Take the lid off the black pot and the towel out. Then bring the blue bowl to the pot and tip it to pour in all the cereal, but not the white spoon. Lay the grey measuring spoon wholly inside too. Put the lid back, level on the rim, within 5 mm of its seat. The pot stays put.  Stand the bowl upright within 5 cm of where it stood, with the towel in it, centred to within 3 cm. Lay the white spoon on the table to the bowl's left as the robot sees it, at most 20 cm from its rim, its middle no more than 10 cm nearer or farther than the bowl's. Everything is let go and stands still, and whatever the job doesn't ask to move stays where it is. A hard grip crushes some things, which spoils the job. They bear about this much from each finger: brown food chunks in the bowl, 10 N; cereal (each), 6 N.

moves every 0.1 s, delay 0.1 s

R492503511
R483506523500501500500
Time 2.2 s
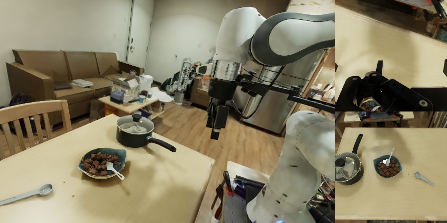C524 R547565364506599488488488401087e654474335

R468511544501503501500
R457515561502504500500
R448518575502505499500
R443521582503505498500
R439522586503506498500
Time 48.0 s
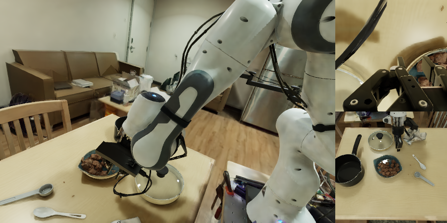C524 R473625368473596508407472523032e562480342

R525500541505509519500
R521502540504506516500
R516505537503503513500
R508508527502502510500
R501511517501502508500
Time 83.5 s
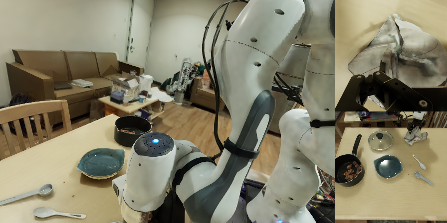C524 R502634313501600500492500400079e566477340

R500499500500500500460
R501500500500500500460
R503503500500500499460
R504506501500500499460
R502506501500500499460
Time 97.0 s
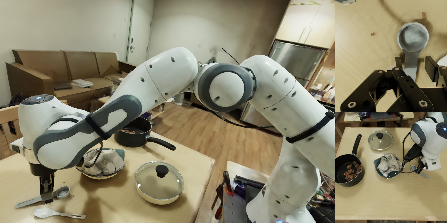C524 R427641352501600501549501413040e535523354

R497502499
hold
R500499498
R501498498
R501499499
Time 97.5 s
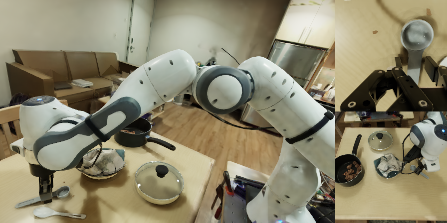C524 R426642352500600501548501412040e534525354

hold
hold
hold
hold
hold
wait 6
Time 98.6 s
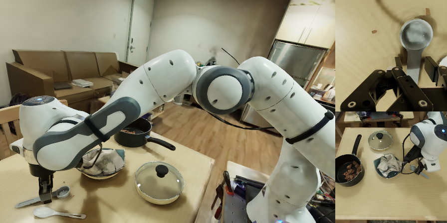C524 R426642352500600501548501412040e534525354

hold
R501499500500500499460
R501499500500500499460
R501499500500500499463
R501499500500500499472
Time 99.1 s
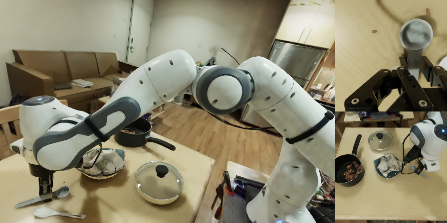C524 R426642352500600500548500412023e534525354

R501499500500500499481
R501499500500500499481
R501499500500500500481
hold
hold
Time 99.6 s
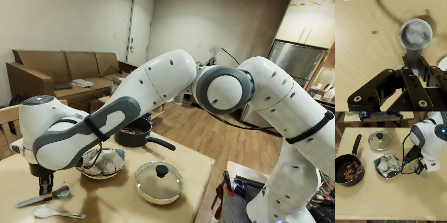C524 R426642352500600500548500412018e534524354

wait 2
R500486499
R500472499
R502450500
R505433501500501499490
R513424512499504499490
R521423523499506499490
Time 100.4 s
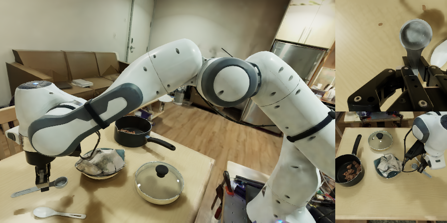C524 R424629352499600501548501412018e536518355

R532433543499509498490
R540444558499511498490
R546458570499514498490
R549469575499515499490
R551478577499515499490
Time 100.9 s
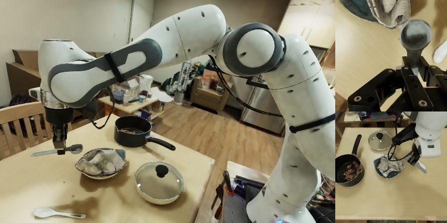C524 R432605371499600500537501407018e546501360

R551484576500515499490
R548490575500515500490
R546494575500516501490
R543498575500516502490
R541501576500516502490
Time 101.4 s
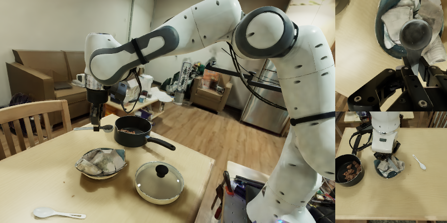C524 R449599402502600500516500401018e556491369

R540505576500515502490
R538508576500515502490
R536512575500514502490
R535515576501513502490
R532521574501512502490
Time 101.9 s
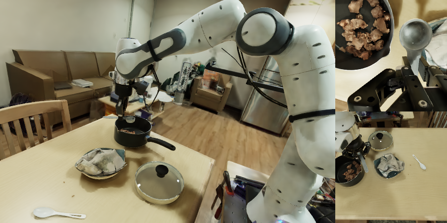C524 R466600432502600499496499400018e561489377

R529528574501511502490
R521534563500508502490
R513537555500506502490
R502542539501503503490
R495546528501502503490
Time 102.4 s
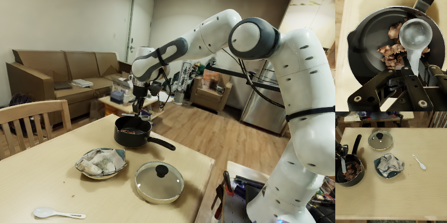C524 R481607456502600499482499402018e564493386

R491548520
R490549516
R491544516
R492540516
R492534515
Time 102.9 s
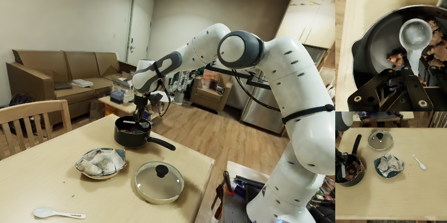C524 R482622461502600499481499402018e561501391

R492530514
R492526513
R492524512
R492522511
R492521510
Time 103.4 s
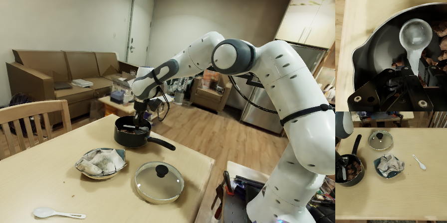C524 R483630464502600499481499402018e559506394

R492520509
R492519509
R492516508
R493512507
R493510507
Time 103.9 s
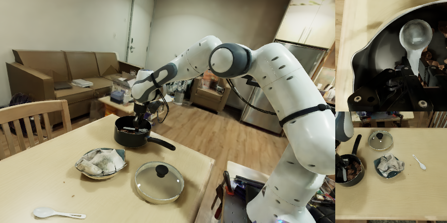C524 R483634465502600499481499402018e558509395

R493509506e495510501
R493508506e495510501
R493509506
R493508504
R495507502
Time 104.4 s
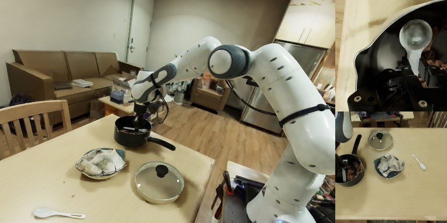C524 R482635466500600499481499402018e558510395

R496504501
hold
hold
R501497500
R502498500
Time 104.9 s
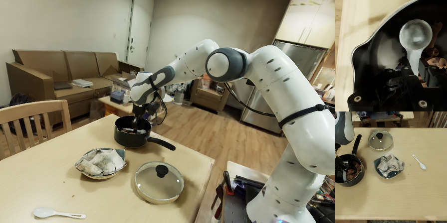C524 R480636466500600500481500402018e557513395

R502499499
R502499498
R502499498
R502499498
R502499498
R502499498
R502499498
R502499498
R502499498
R502499498
R502499498
R501498498
R501498499
R501498499
R501498499
R501498499
hold
